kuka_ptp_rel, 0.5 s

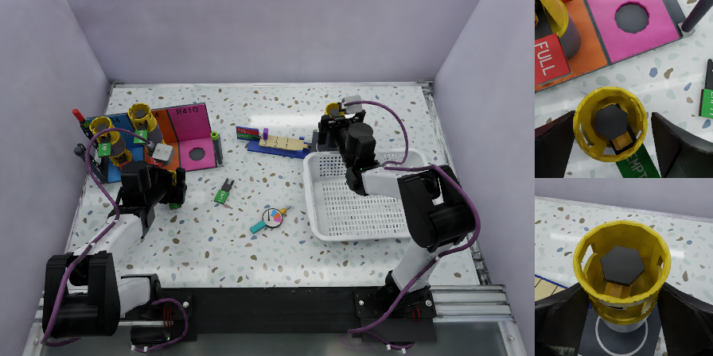R joints 17 101 46 46 7 0, 479 -174 140, 97 18 -16, 18 -98 -1, 62. L joints 2 68 23 10 11 8, 320 284 72, 81 -17 -56, -21 -98 0, 76. Camera -165 19 967, 49 -1 -87, -1 -100 0

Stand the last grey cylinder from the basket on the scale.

R: PTP_REL {A1 0.14, A2 0.86, A3 -0.56, A4 1.03, A5 0.19, A6 -0.19}
R: GRIP(45.1)
L: PTP_REL {A1 1.88, A2 -12.56, A3 4.56, A4 -17.20, A5 2.14, A6 1.25}
L: GRIP(75.7)
